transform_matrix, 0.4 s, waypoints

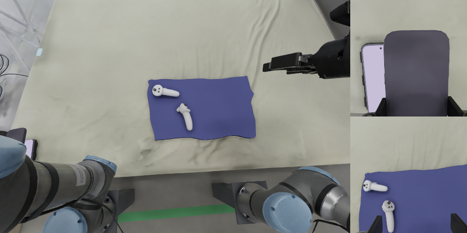R 395 -282 413, 48 25 -84, 6 -97 -25, 87. L 253 641 129, -1 -12 -99, 12 -99 12, 76. Camera 137 28 756, 35 -5 -94, -5 -100 4
right matrix: 0.877 0.059 0.478 0.395 -0.071 -0.966 0.250 -0.282 0.476 -0.253 -0.842 0.413; gripper: 0.087
left matrix: 0.993 0.121 -0.011 0.253 0.119 -0.986 -0.117 0.641 -0.025 0.115 -0.993 0.129; gripper: 0.076

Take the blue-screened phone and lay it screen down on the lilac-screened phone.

right matrix: 0.860 0.036 0.509 0.374 0.028 -0.999 0.024 -0.377 0.509 -0.006 -0.861 0.449; gripper: 0.088
left matrix: 0.989 0.147 -0.005 0.223 0.147 -0.989 -0.006 0.691 -0.006 0.005 -1.000 0.047; gripper: 0.044
